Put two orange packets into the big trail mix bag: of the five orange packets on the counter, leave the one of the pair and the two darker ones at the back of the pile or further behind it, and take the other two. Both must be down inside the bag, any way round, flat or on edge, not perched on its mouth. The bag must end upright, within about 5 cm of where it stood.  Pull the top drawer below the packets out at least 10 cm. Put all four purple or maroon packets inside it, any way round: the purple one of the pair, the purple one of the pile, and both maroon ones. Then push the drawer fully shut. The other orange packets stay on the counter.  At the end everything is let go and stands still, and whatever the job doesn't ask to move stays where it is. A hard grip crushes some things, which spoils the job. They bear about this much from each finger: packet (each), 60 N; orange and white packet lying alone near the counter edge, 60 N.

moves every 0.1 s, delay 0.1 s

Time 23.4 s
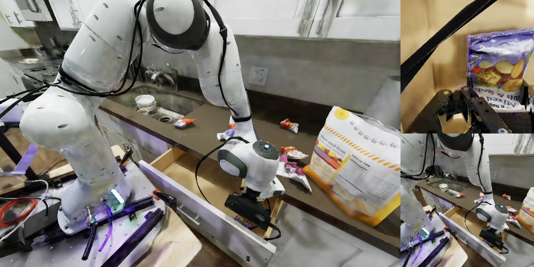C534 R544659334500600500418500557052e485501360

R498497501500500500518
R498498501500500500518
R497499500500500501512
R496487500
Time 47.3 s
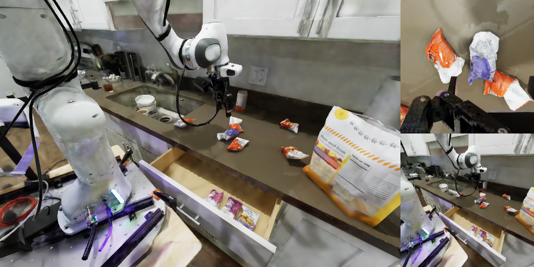C534 R528587418519598498468508594087e435464354

R509509504493506500500
R506509498494504501500
R504508497494503501500
R503508497494503501500
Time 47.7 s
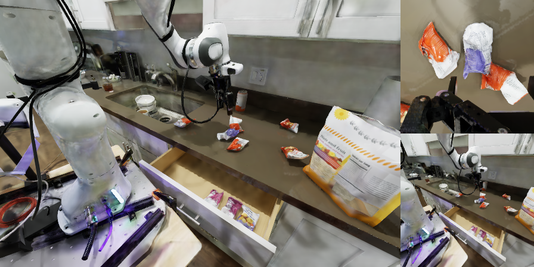C534 R530588420520598497470509595087e437465357

R503508496494503501500
R503508498495503501500
R503506500497502500500
R502503500
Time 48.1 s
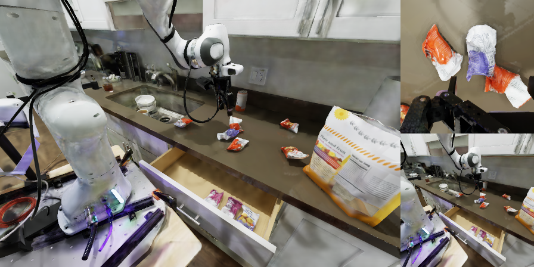C534 R530589419519598492472513595087e438466359

hold
R500499498
R500498498
R499498498
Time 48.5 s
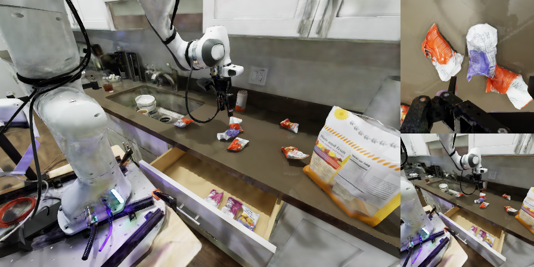C534 R531590419519598491473514595087e439467360

R499498499
R498498500
R498498500
R498498500
R498498499
R499498499
R498499499
R498500499
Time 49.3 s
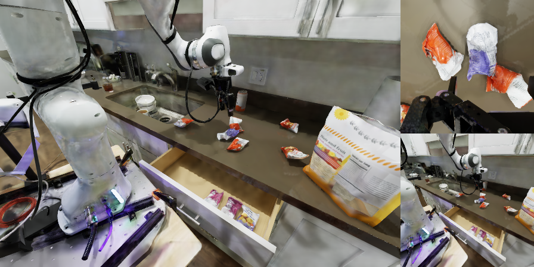C534 R531590419519598491473514595087e439466359

R498500498
R498501498
R498501498
hold
hold
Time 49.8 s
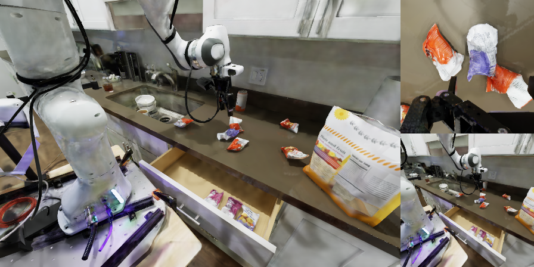C534 R530590419519598491473514595087e439466359

hold
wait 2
R503516499500499500500
R505532497500498500500
R508548497
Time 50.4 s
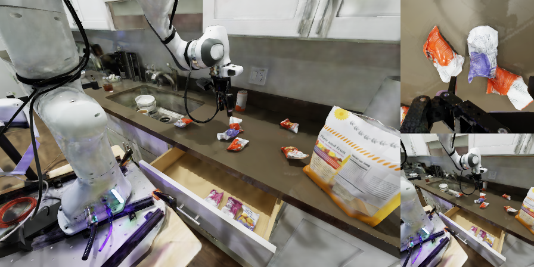C534 R529591418518598491473514595087e440467360

R512560497500497500500
R514561498500497500500
R516557499
R516548500
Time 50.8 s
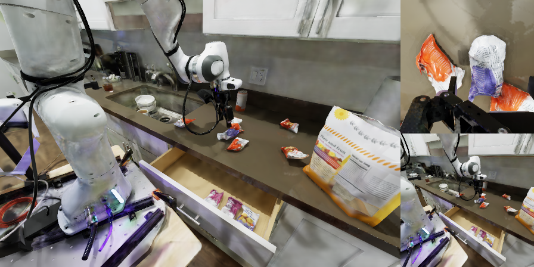C534 R530608416518598491471514595087e445471366

R515541501
R514528503
R513517505
R512509506501499499460
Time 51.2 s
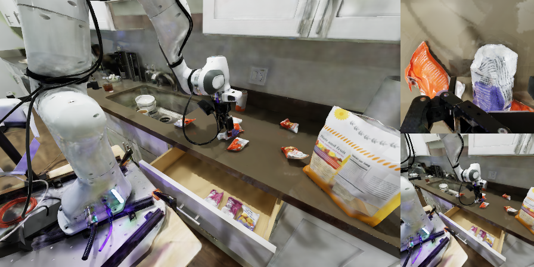C534 R531615415518598491471514595087e449473370

R512505506501499499460
R511505506501499499460
R510506505501499499460
R508504504501499499460
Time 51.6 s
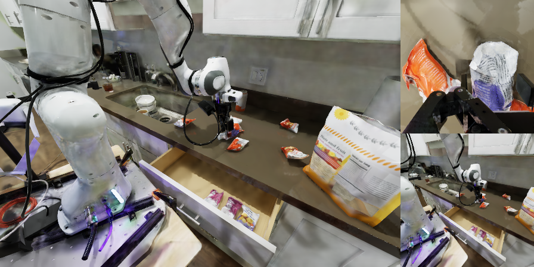C534 R533615416518598491470514594053e450474370

R506502503501499499460
R503500502501500500460
R502501501500500500460
R501501501500500500460
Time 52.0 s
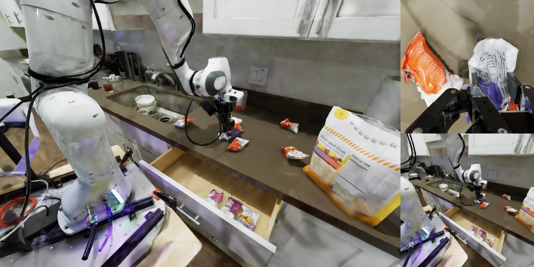C534 R534615416519598492470514594039e450475371

R500502500500500500461
R500502500
R500502500
R500502500
R500502500
R500502500
R500502500
R500502500
R500502500
R500502500
R500502500500500500537
R500502500500500500537
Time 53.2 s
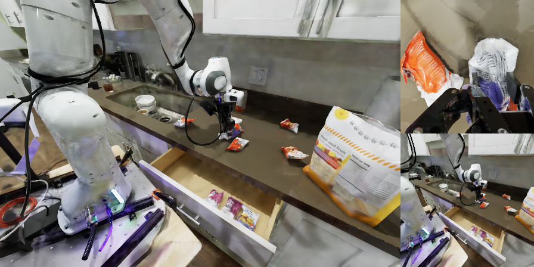C534 R534615416519598492470514594039e451475371

R500502500500500500537
R500501500500500500530
R503498503503501506521
R505496505507502511511
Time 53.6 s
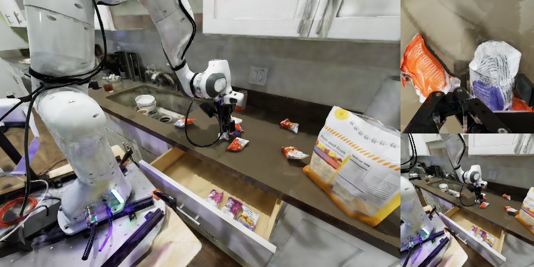C534 R534617416518598492470513594074e452476372

R505499504506502510500
R504503502504501508500
R499503502501500506500
R494502504500500505500
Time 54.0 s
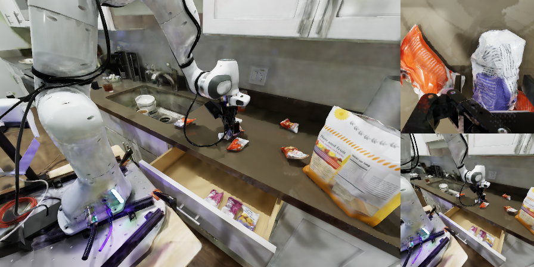C534 R537618416512599497471506595076e455477371

R493498505500500504460
R493496504500500503460
R493495502500500503460
R494494501500500503460
